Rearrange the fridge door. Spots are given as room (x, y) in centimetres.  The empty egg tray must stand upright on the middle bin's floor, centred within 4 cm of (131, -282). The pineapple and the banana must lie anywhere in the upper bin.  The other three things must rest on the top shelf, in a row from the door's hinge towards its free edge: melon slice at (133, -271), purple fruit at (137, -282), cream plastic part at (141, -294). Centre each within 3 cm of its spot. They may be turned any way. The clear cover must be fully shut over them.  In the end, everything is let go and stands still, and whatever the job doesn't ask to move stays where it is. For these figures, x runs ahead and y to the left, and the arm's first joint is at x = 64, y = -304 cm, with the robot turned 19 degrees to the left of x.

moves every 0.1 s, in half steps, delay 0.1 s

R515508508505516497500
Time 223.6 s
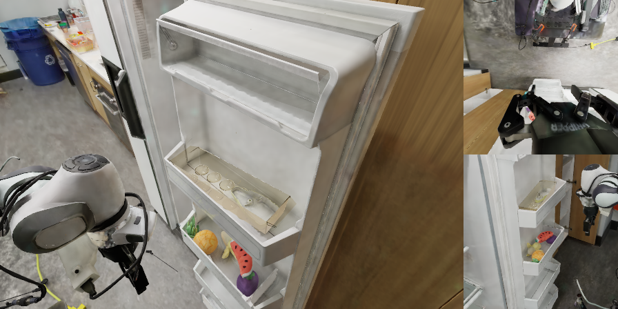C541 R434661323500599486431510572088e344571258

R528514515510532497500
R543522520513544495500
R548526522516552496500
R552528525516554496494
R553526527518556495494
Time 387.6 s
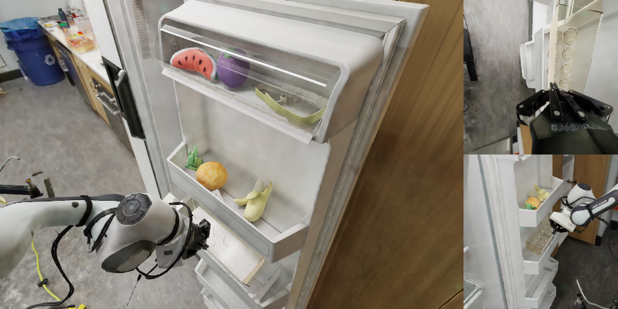C541 R474682359528591529564460566003e370575277

hold
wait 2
R514520509
R526538515502500499498
R537560523503500496498
R544578531
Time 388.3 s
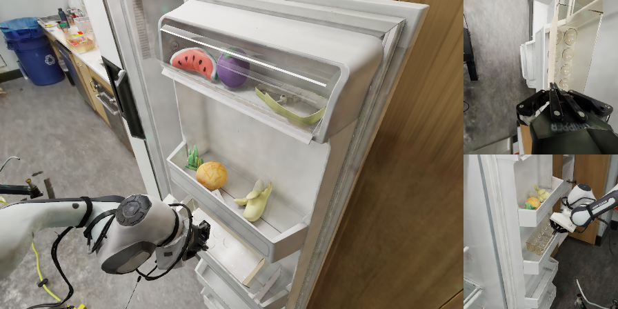C541 R474683358528591529564459566003e371575277

R547586538
R548586545
R553578549500500500497
R555570552499500503497
R546550544
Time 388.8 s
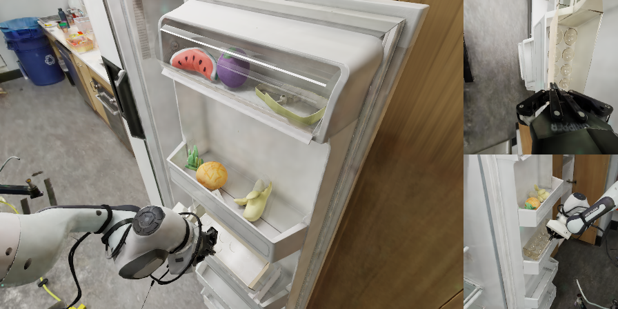C541 R479696362529591529564459565003e380580283

R538546541497500504498
R531544538496500505498
R523536531496500505498
R519540524494502506498
R516542517493502508498
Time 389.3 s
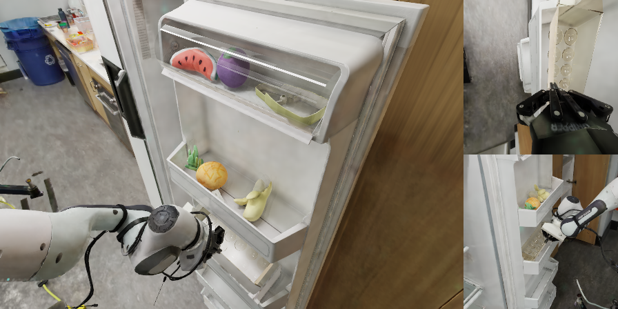C541 R483702367527592529564460566003e386585288

R514538513493502508498
R513536511493502508498
R513534511492502506498
R513528511494502506498
R510526511496502505498
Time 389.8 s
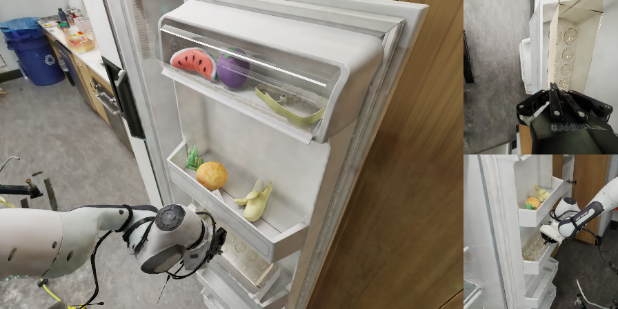C541 R483707368525593527565464567003e389587290

R509526509496502505498
R507522505
R505520504
R502518504
R499516503
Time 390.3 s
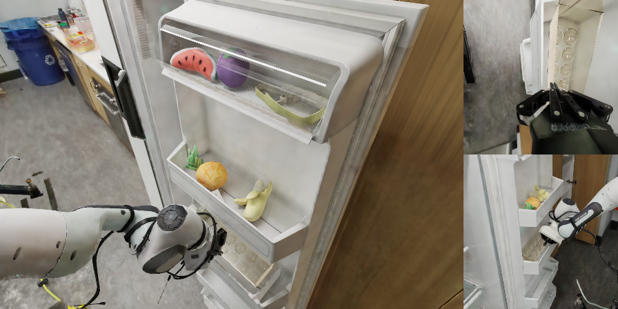C541 R483708368524593526565464567003e389588290

R499516503
R499516503
R501516502496502502514
R500516500496502502513
R501514502496500502512
R500516500
R503514501
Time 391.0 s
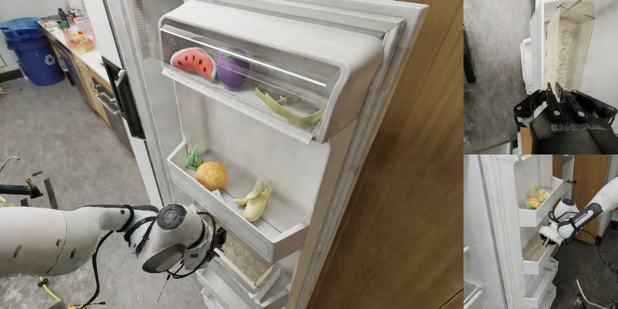C541 R483709368524594525565465567016e389588291

R505508502
R505504502
hold
hold
hold
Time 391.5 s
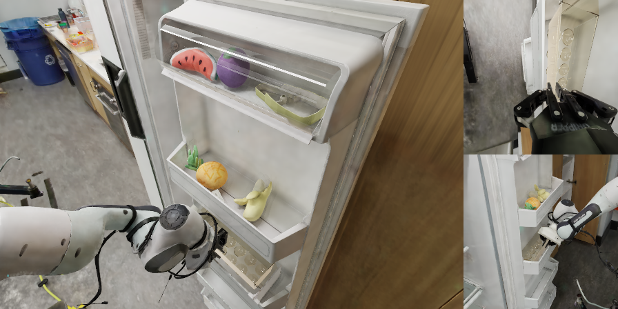C541 R483710368523594524566466567016e390589292

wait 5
R495498498
R492498498500502500500
R489498497500504500500
R486498496
R484498495500506500500
R483498493500506500500
R485498492
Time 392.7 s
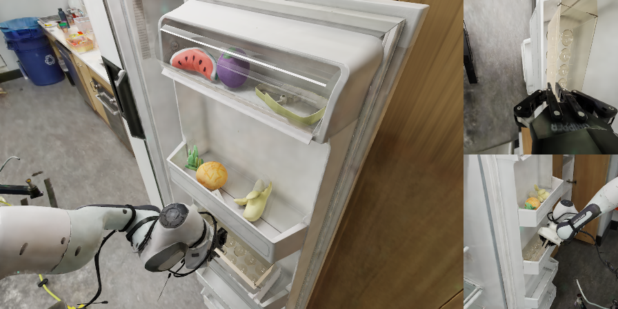C541 R483710369523594524567466566016e390589293

R486496491
R490496489
R490494489
R491494491
R491496491
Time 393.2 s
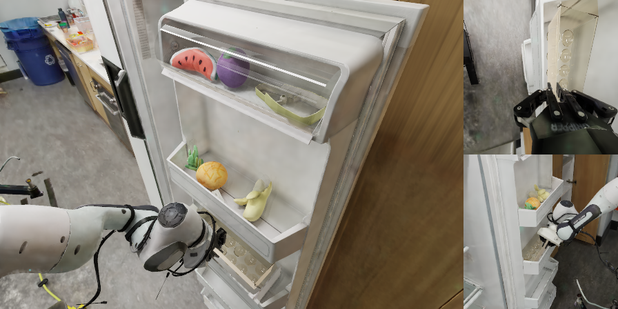C541 R482710369524594524568467566016e389589293

R491498491
R492502493
R494504492
R494506494
R494506494
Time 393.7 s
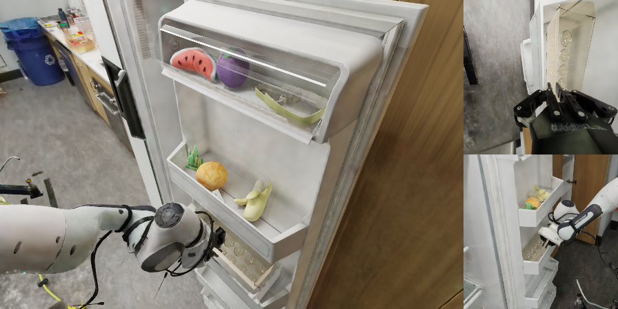C541 R482709369525594524568465565016e388588292

R494506494
R496506493
R497506495
R499506494
R499506494
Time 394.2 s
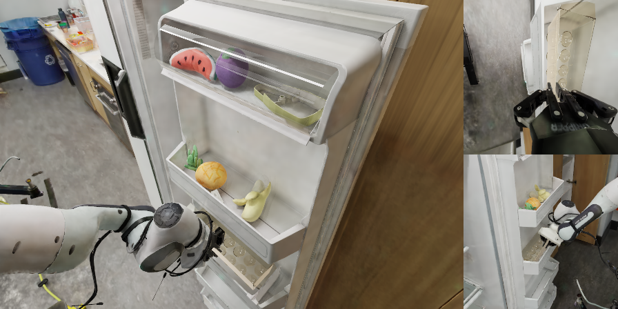C541 R481709369525594524568466565016e388587292

R500506496
R502506495
R498498492
R494488489
R493474486502500499500
R490462485503500496500
R485450481506500494500
R481440481508500494500
R471434470508500494506
R463430465508500494506
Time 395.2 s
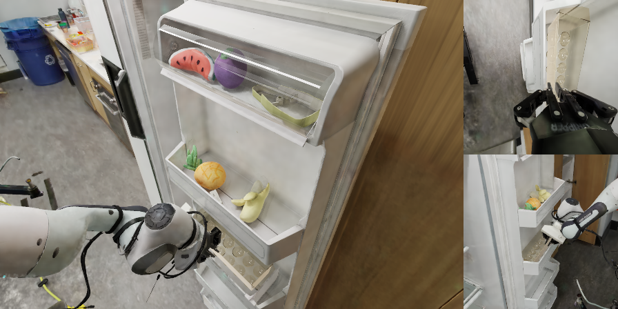C541 R478704365527593525567463564016e383583288

R453422459508498494516
R445416452506498494511
R453426459506498494521
R464438470507496496512
R476450481505496497511
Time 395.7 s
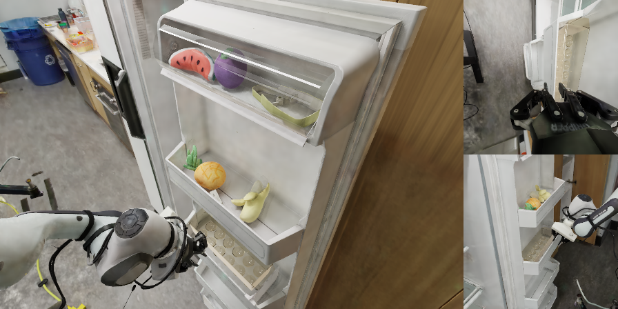C541 R468694355528593525568462563038e372576279

R487460489505496497500
R496466497505496497500
R501468502505496497500
R505468504504496495500
R505466504504494495500
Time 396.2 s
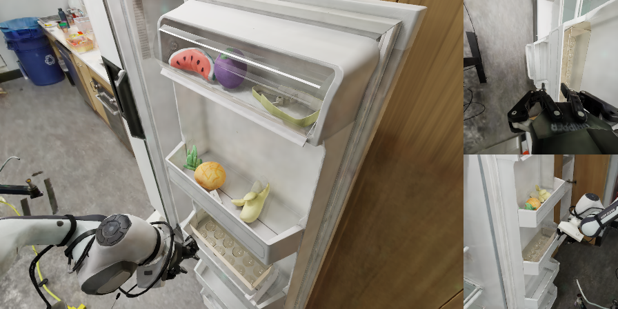C541 R463692350528593526568462563044e365573274

R507466505504494495500
R511466508504496495500
R515468512504496495500
R517470516504496495500
R521472518505496497500
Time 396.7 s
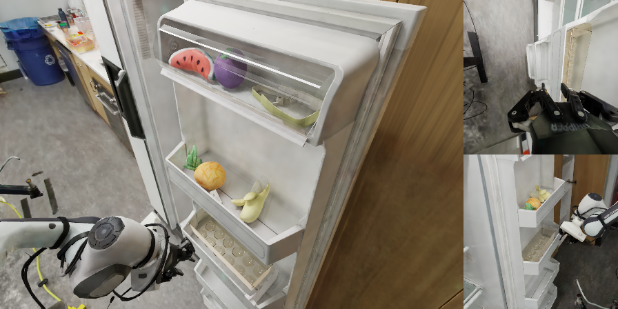C541 R460691348528592526568462563044e363572272

R521474518504496498500
R522474520504496498500
R521476518503496496500
R516482517
R508492511
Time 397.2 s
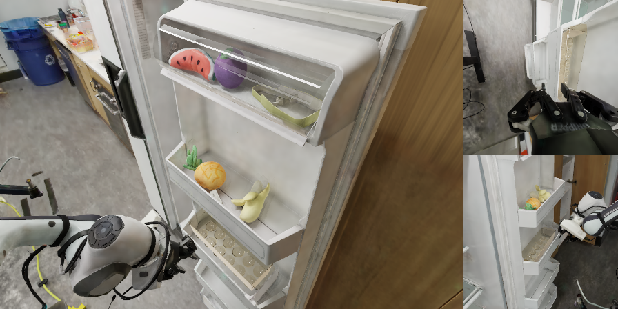C541 R462688349529592528567460563044e362572271

R502500508
R500504504
R501506502
R503506501
R503506501
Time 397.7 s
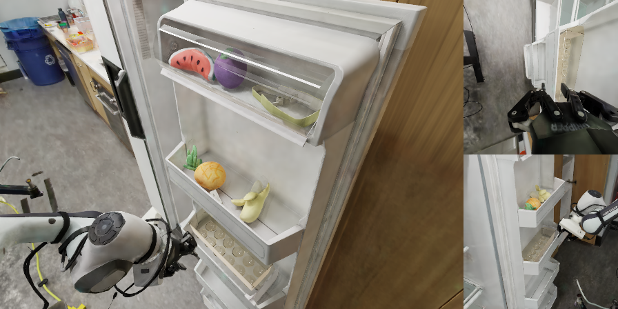C541 R463687350529592528566460563044e362572272

R503506501
R503504501
hold
hold
hold
hold
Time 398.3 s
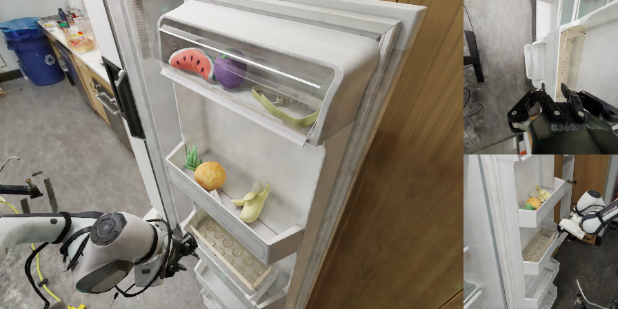C541 R463687350529592528566460563044e363572272

hold
hold
hold
hold
hold
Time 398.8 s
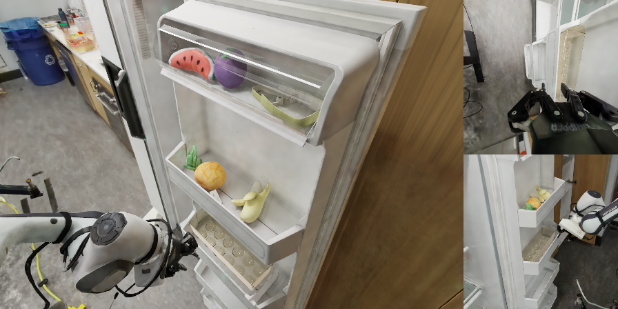C541 R463687350529592528566460563044e363572272

hold
hold
hold
hold
hold
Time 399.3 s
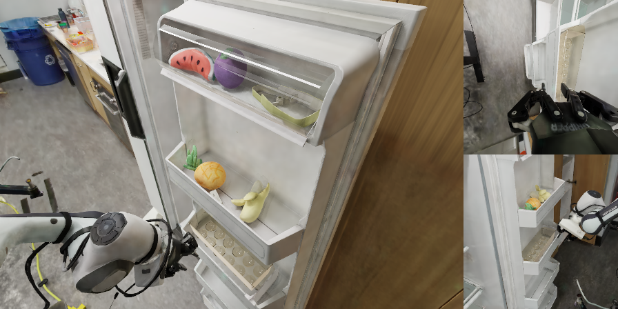C541 R463687350529592528566460563044e363572272

done
